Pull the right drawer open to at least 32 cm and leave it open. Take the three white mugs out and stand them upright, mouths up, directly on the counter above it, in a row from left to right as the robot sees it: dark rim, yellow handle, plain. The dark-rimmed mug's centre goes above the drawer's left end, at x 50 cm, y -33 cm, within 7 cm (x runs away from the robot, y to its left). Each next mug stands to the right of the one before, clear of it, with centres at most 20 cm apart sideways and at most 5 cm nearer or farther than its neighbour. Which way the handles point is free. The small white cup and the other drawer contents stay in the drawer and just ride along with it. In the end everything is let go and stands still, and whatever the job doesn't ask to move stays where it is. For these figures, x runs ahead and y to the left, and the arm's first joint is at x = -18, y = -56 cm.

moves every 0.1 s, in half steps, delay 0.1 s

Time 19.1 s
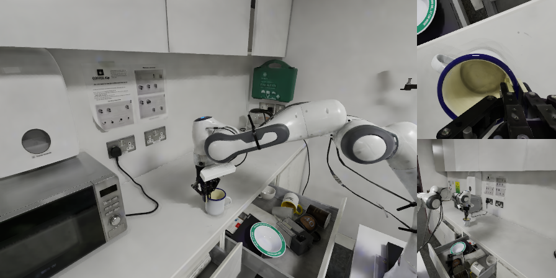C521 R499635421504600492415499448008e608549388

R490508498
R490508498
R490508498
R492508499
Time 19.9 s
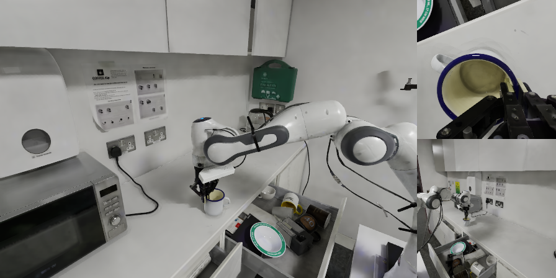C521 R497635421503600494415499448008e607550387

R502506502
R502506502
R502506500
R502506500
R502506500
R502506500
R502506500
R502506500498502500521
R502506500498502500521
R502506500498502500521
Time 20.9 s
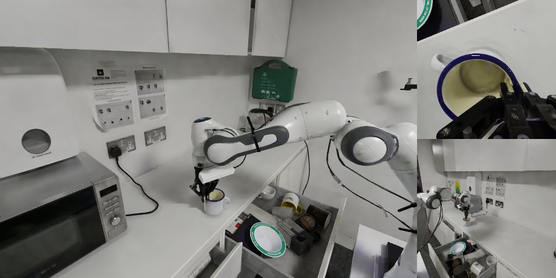C521 R497636421503600494415500448017e607550387

R500496498498500500513
R499484494
R499478494
R499478494
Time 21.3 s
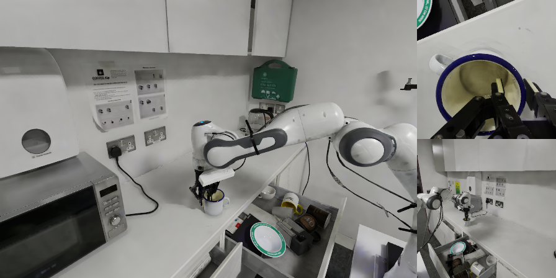C521 R497638422504600494414500448030e607551388

R499480494
R501486494
R505494495
R507500495
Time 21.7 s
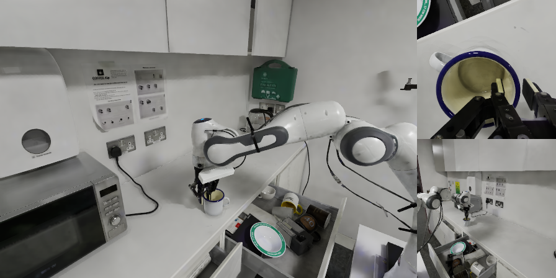C521 R497636421502600494414499448030e607550388

R507502497
R504476499
R502450500
R523420498500502500510
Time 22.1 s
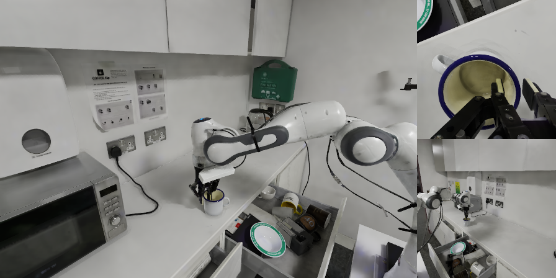C521 R497634421504600493415500448030e608548387

R545400495502502500510
R579400490504504503517
R607406487504506503508
R630418482504506501516
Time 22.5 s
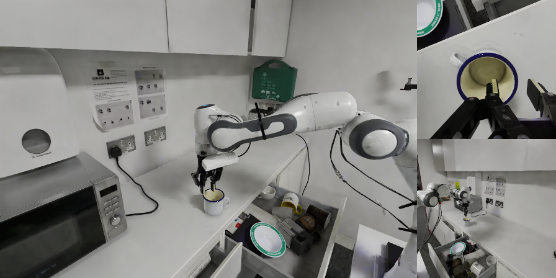C521 R503619420503600494414499449049e614541385

R641426480504506501508
R643430478506508503516
R641434480505508505508
R639434482507508505516
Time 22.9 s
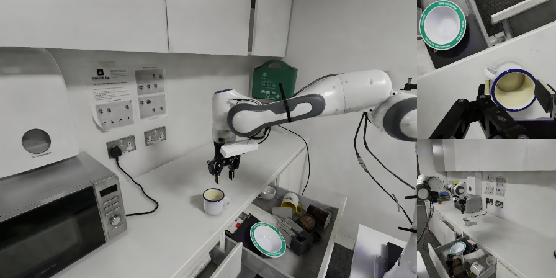C521 R521606418504600495413501451066e630527379

R636434483507508507508
R634434485507508507517
R632434485507508507512
R620442487505506507514
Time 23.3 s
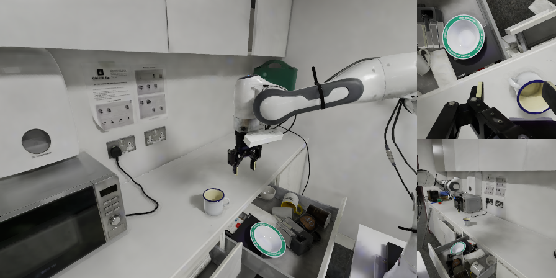C521 R539595415502600497411501454079e646518372

R605448486505506507509
R572470491503504505505
R543488497
R520502501
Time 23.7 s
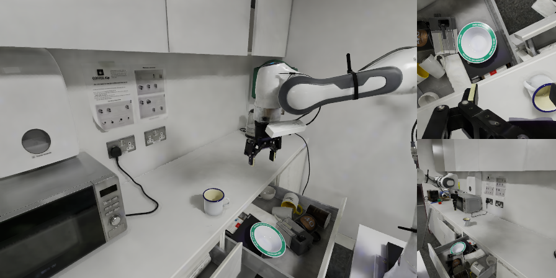C521 R551588413501600499410500456088e659515366

R505508505
R501508506
R497504508
R493500507
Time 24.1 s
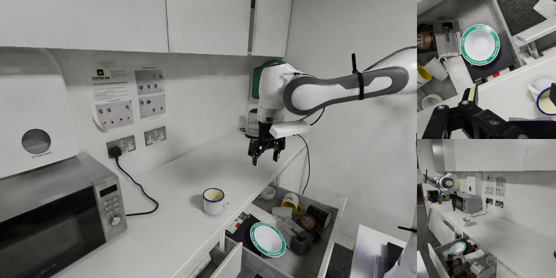C521 R553589413502600499410501456088e661515365

R493498505
R496498501
hold
hold
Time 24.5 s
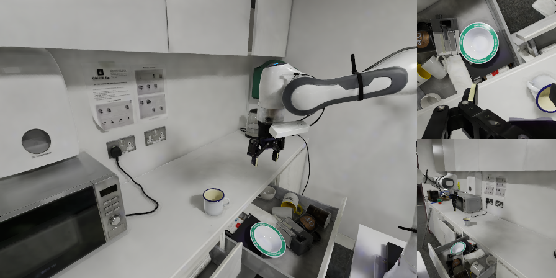C521 R552589414500600499410500457088e661515365

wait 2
R502510514500502500500e498500502
R509540556502514500500e488502512
R524588617506532499500e474504526
R550644682509552497500e456510548
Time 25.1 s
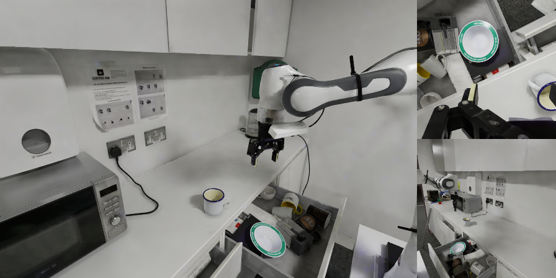C521 R553592419498600500408498460088e660515367

R543624651507544495500e457510544
R569658677507554493500e448514559
R603684695511564494500e448520575
R585642651511552496500e460516559
